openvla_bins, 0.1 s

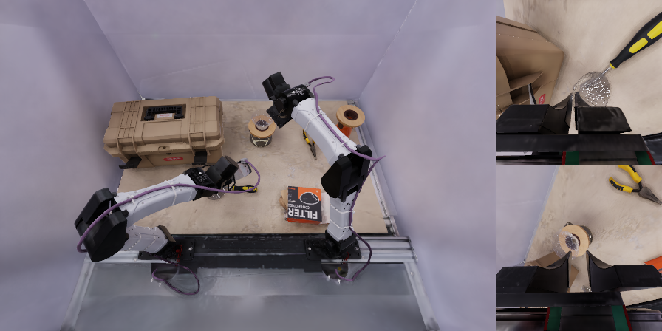R 114 -185 835, 20 -15 97, 61 79 0, 30. L -129 44 842, 6 -17 98, 45 88 12, 4. Camera 854, 1 -48 -88

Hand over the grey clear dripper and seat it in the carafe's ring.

124 133 124 129 122 125 88 128 128 128 128 128 128 0
